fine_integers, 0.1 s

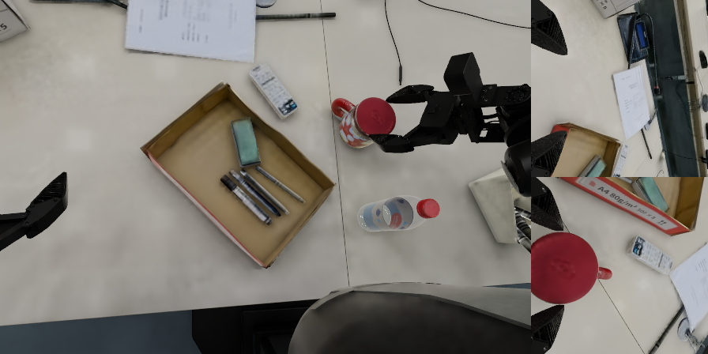R 399 -135 93, 30 51 -81, 86 -50 0, 92. L 271 454 226, 77 -29 -56, -36 -93 -1, 92. Camera 152 202 706, 19 -15 -97, -3 -99 15
39881,-13451,9253,-23664,-13584,-7653,9181,27125,45372,22627,25958,-4851,13751,9240

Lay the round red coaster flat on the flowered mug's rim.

39803,-13364,9829,-23631,-13590,-7691,9240,27125,45372,22627,25958,-4851,13751,9240
